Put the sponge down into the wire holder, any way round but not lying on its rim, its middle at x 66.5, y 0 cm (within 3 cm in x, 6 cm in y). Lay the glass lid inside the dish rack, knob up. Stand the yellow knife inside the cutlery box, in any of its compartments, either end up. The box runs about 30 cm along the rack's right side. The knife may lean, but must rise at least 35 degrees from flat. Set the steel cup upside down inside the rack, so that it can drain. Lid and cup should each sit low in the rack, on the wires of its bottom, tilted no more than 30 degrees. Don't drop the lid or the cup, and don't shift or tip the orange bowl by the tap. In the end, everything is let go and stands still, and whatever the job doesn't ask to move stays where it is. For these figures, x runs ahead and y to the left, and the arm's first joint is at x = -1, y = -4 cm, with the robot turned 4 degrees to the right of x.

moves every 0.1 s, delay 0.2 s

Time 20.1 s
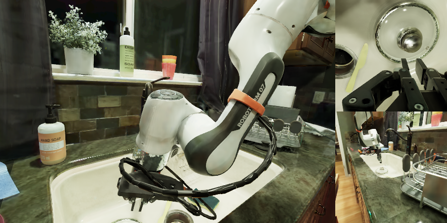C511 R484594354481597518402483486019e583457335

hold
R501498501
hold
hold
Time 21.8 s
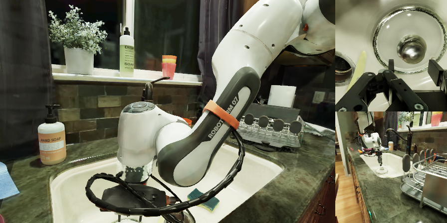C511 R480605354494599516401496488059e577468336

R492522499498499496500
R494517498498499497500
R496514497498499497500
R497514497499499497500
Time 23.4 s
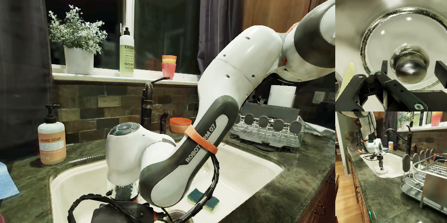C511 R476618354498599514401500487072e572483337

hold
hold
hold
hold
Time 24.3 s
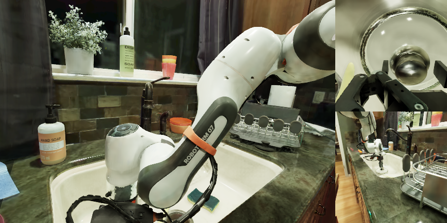C511 R476619355499599514401500487065e571483337

R501499500500500500460
R501500500500500500460
R501500500500500500460
hold
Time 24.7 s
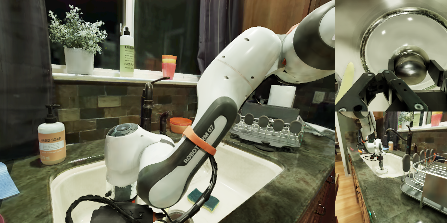C511 R476619355499599514401500487055e571483337

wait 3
R505486499
R510472498
R527456501
R543444504500500500460
R560438510500500500460
R571434514499501501460
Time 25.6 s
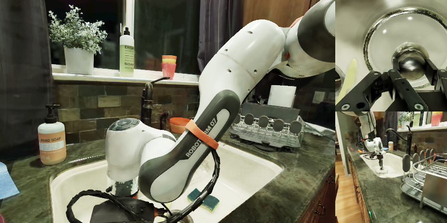C511 R477614355499599514401501487043e573478337

R574432520499500501460
R574432524
R568432530
R561432534
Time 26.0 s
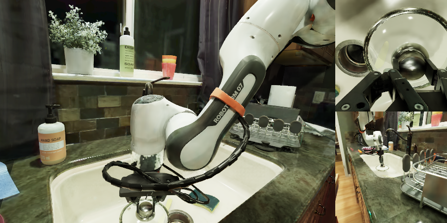C511 R491600360500599514401502488043e581462338

R553434539499499503490
R547435543500499503490
R543437546
R541438547
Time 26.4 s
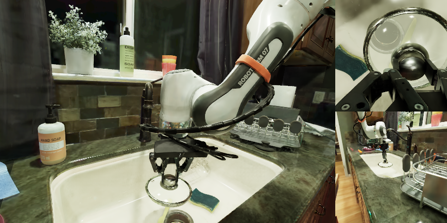C511 R509581375500599513401502489043e598444339

R540439548
R539439549
R538440549
R537440550
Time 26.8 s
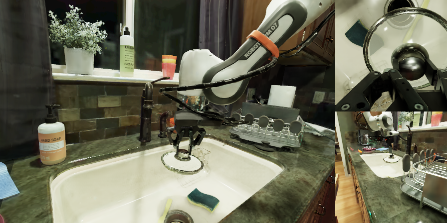C511 R520565392499599513401500489043e610436338

R536440551
R534440553
R535442555
R537445557501500500490
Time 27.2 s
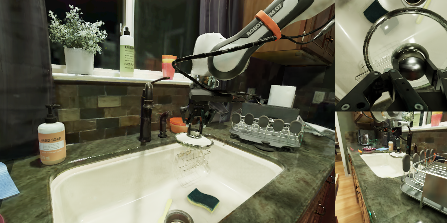C511 R532549408498599513401500489043e619431336

R541449558501501500490
R543452559501502500490
R547456559500503500490
R549459559500504500490
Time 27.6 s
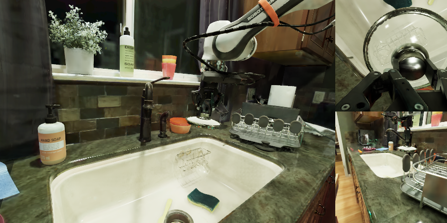C511 R544535425498599513401500490043e624429335

R552464558500505500490
R554468558501506500490
R556473557501507500490
R557477557501507499490
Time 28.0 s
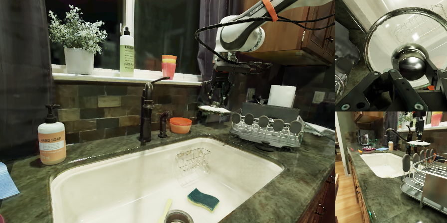C511 R560525442499599513400500495043e627429337

R560482555502507498490
R563485554503506497490
R568491547507505495490
R573495541510504493490
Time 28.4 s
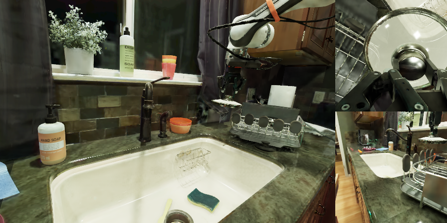C511 R580518457501599515400501503043e631429340

R576501531514502489490
R578506522517500487490
R569508511517499488490
R560505502516499490490
